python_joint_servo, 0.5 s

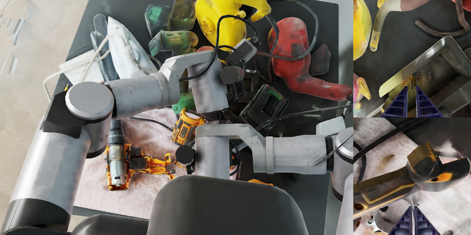R joints -62 -28 87 -106 -49 80 56, 219 -40 22, 7 -8 -99, -75 -66 0, 5. L joints -71 15 -79 -59 54 49 56, 450 -69 32, 33 -26 -90, -62 -79 0, 13. Camera 125 27 1145, 18 2 -98, 12 -99 0
right.servo_j([-1.089, -0.493, 1.515, -1.845, -0.852, 1.388, 0.977])
right.gripper.move(0.005)
left.servo_j([-1.242, 0.262, -1.381, -1.034, 0.939, 0.849, 0.978])
left.gripper.move(0.013)

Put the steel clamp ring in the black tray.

right.servo_j([-1.094, -0.495, 1.511, -1.884, -0.854, 1.416, 1.003])
right.gripper.move(0.000)
left.servo_j([-1.278, 0.379, -1.364, -1.263, 0.926, 0.952, 0.884])
left.gripper.move(0.012)
